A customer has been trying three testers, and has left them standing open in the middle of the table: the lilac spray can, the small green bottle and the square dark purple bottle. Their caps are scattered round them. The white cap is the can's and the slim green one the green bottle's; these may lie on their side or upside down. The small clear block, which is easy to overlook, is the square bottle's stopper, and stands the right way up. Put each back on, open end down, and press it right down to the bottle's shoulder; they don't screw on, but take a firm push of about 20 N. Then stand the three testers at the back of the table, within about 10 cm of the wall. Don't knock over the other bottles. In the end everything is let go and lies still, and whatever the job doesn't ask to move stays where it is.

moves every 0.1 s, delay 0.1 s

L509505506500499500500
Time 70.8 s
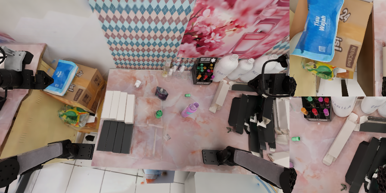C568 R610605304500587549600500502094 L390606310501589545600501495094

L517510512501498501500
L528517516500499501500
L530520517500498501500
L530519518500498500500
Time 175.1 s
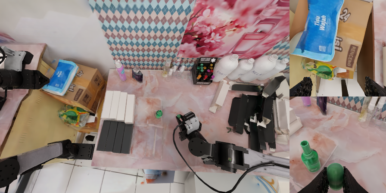C568 R536642280463539584590493543019 L390606310501589545600501495059

R498485494510511515490
R499487497507509513490
R498490497505506512490
R497494496504504510490
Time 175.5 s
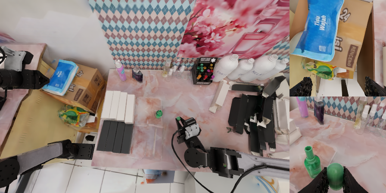C568 R535641278467531589592493537019 L390606310501589545600501495059

R495495495504503509490
R495496495503502508490
R496495496502502509490
R498493498501503510490
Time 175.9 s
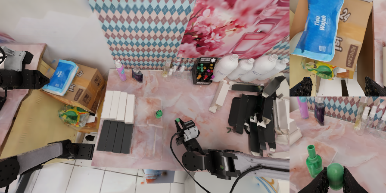C568 R534642276467529590592491537019 L390606310501589545600501495059

R498493500501503509490
R498494500501502509490
R498494500501502508490
R498493500501502509490
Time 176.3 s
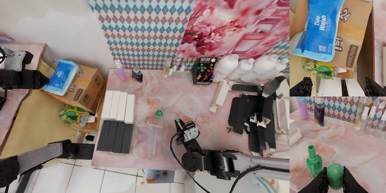C568 R534641276467529590593493536019 L390606310501589545600501495059

R498494499501502507490
R499496499501501505490
R499498500500500503490
hold
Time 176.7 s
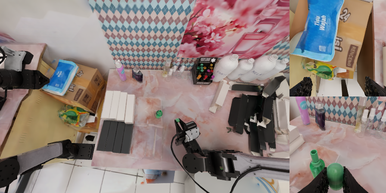C568 R533640276467526591594498535019 L390606310501589545600501495059

hold
hold
hold
hold
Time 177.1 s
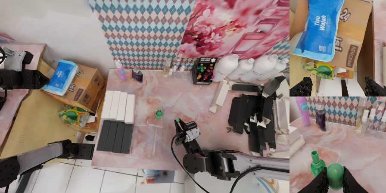C568 R533640276466525591594499535019 L390606310501589545600501495059

R487498507500498501490
R474496514500497502490
R474496513500497502490
R467494517500496501490
R460488521500497503490
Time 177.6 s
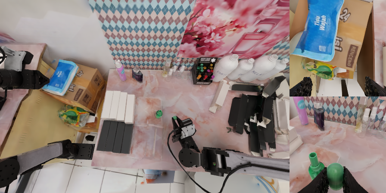C568 R530642280468526591594497534019 L390606310501589545600501495059

R462488522500497503490
R465491519500497503490
R469492516500496502490
R471493514500497502490
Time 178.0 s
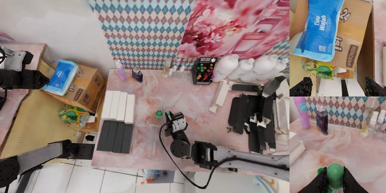C568 R522642287469526591595498532019 L390606310501589545600501495059

R475493512500497502490
R481496508501497503490
R485500506501497503490
R487503504501497502490
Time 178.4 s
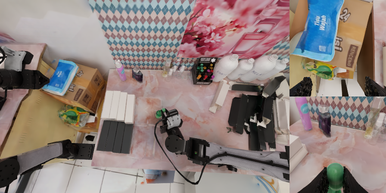C568 R518643289469526592595499532019 L390606310501589545600501495059

R489505503500497501490
R492508502
R493509502
R495510502
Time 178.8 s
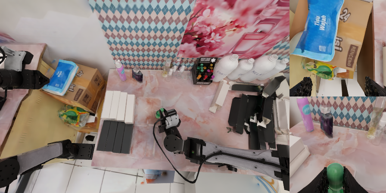C568 R516644290468524592595501533019 L390606310501589545600501495059

R495511501
R496511501
R496511502
R496510501
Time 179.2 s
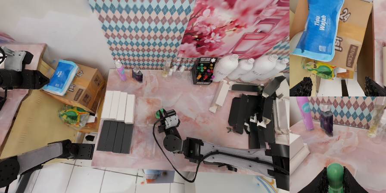C568 R516647290468524592595501533019 L390606310501589545600501495059

R497509501499498497490
R497507501499498497490
R497506501499498497490
R497505501499498497490
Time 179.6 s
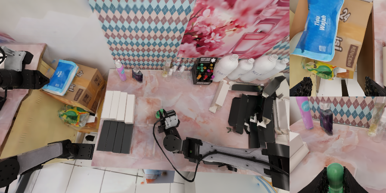C568 R516648290468525592595501533019 L390606310501589545600501495059

R497506501499498497490
R497506501499498497490
R497506501499498497490
R497505501499498498490
R497503501
R498501500
hold
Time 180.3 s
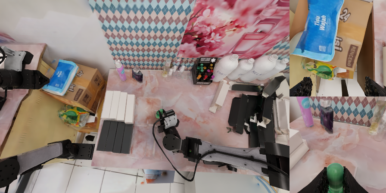C568 R516649290467526591594499534019 L390606310501589545600501495059

hold
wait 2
R499503500
R499507500
R499507500
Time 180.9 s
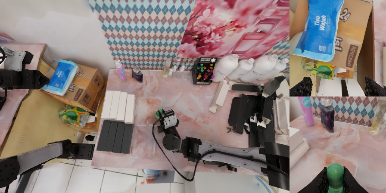C568 R516650290467526591594499534019 L390606310501589545600501495059

R500508499
R501509499
R502510499
R502511499
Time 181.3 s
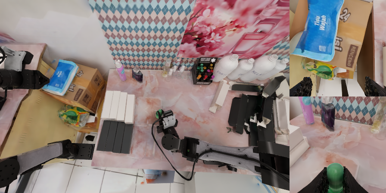C568 R515652290467526591594499534019 L390606310501589545600501495059

R503509498500500500490
R504508498499500499490
R504507498
R504506498
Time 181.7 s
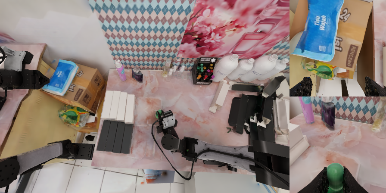C568 R515653290467526591594499534019 L390606310501589545600501495059

R504506498
R504506498
R504506498
R504506498
R504506498
R504506498
R504506499
R503506499
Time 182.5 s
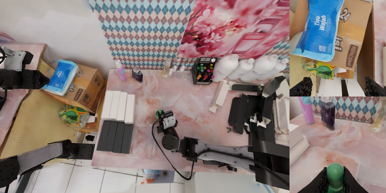C568 R515653290467526591594500534019 L390606310501589545600501495059

R503506499499500497490
R503505499
R502504499
R502505499
R502504499
R502504499
R502504499
R502504500
R502504500
R502504500
R501504499
R501504499
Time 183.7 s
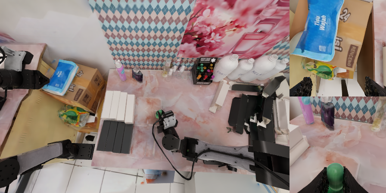C568 R516653290467526591594501534019 L390606310501589545600501495059

R501504499
R502504500
R502504500500500498540
R502504500500500498540
R500501500500500499532
R488482503503500509500
R485477504504500512500
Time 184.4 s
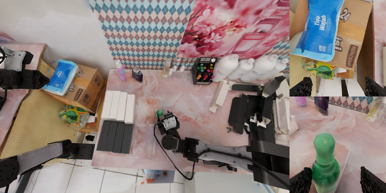C568 R520661289471534590593488535059 L390606310501589545600501495059

R485476504504500513500
R485476504504500513500
R487479503503500511500
R496491502497504505500
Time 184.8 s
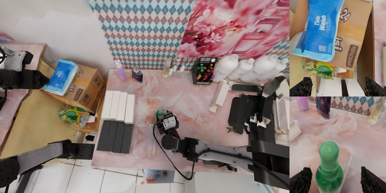C568 R518658289469531590594493535059 L390606310501589545600501495059

R506503500491508498500
R511506499485513495500
R517506498481517493500
R520504497479520493500
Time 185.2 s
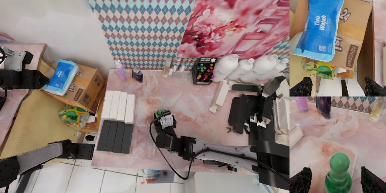C568 R515656290476540588596496528059 L390606310501589545600501495059

R524505495478521493500
R527511494476521492500
R528518493474521491500
R526519492473520491500
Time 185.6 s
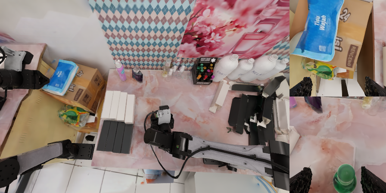C568 R514653290490557582599501511059 L390606310501589545600501495059

R523516491473519493500
R520512492474519495500
R519509493475519496500
R518509494479516497500
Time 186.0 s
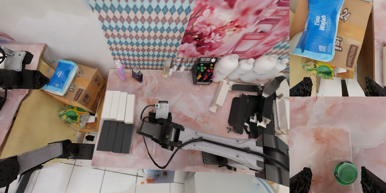C568 R513653290501574567600504495059 L390606310501589545600501495059

R518509493482514496500
R517508494488509496500
R513506497494506495500
R512505499498503495500
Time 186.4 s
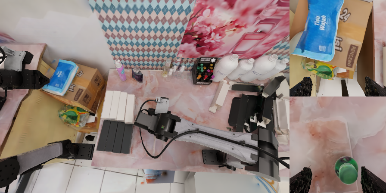C568 R513653290505582558599505486059 L390606310501589545600501495059

R511504500499503495483
R511504500499503496483
R511504500499503496490
R511504500499503496500
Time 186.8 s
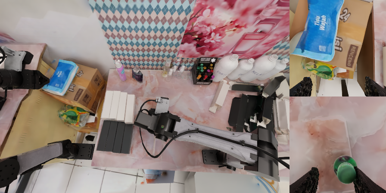C568 R513653290505582558599504486043 L390606310501589545600501495059

R511504500499503496500
R511504500499503496500
R510503500499502496481
R509503500499502496482
R506502500500501497491
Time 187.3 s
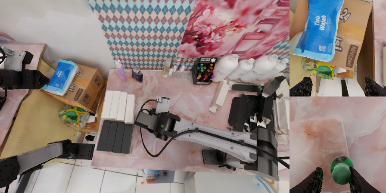C568 R515654290508582557599502484025 L390606310501589545600501495059

R503501500
hold
hold
R500499501501500500475
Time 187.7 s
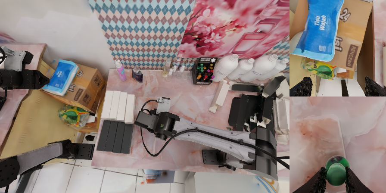C568 R516655290509582556599501483025 L390606310501589545600501495059

R500499501501500500475
R500499501501500500482
R500499501501500500482
R500499501501500500482
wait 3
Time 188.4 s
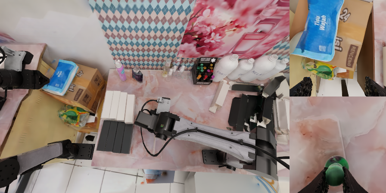C568 R516654290509582556599501483018 L390606310501589545600501495059

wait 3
R499503499
R499506498499500500490
R499507498
R500507498
R500507498
R500507498
R500507498
R500507498
R500506498
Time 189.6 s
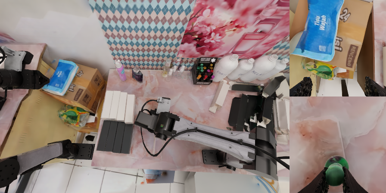C568 R516655291509582557599501483018 L390606310501589545600501495059

R500506498
R501506497
R501506497
R501505497
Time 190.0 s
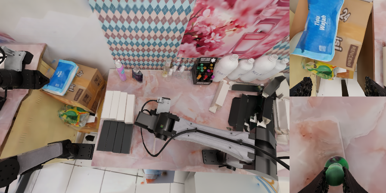C568 R516655291510581558599500483018 L390606310501589545600501495059

R502505497497500499490
R502505497497500499490
R501505497497500499490
R501505498
R501505498
R500505498
R504516491493500497490
R508526485488499495490
R511536478484499492490
R515546472480499489490
R514544472480499490490
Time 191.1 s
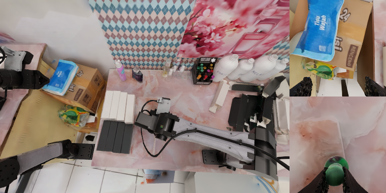C568 R516655290510581558599501483018 L390606310501589545600501495059

R513542473480499490490
R514543471479499490490
R516546469478499489490
R516545469478499489490
R516545469478499489490
R517549467476499489490
R519552464474499488490
R519552464474499488490
R519551464474499488490
R519551464474499488490
R519551464474499488490
R514537474481499491490
R509523483488499494490
R504510492494499498490
R499497501501500501490
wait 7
R500502499
R500502499
R500502499
R500502499
R500502499
R500502499
R503493498499500498490
R505485498499500497490
R503476498499500498490
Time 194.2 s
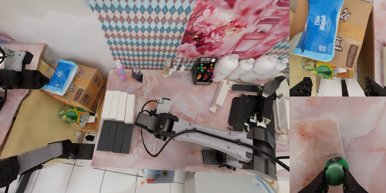C568 R516656290510581558598500482018 L390606310501589545600501495059

R499468499500500500490
R497469501
R497473502502500502490
R499479502
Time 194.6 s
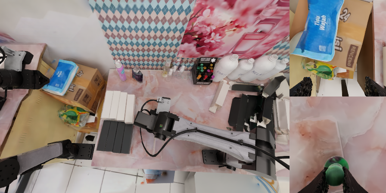C568 R516653290512582556598498482018 L390606310501589545600501495059

R499480502
R497480503503500502490
R497480503503500503490
R497483503503500502490
